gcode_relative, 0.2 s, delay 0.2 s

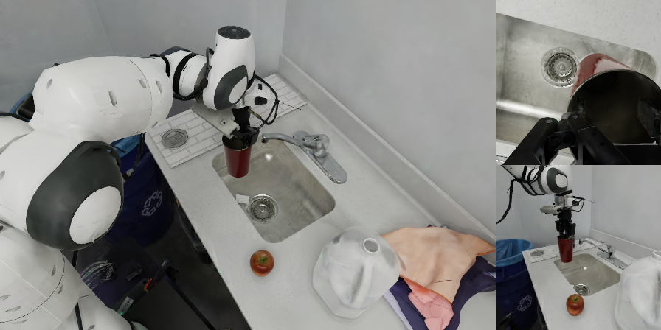R 550 139 167, 0 1 -100, 0 100 1, 56. Camera 119 -313 874, 44 42 -79, 69 -72 0

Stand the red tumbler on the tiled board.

G91 G1 X15.4 Y50.4 Z-0.5 A-0.2 B0.2 C-0.3 S87.6
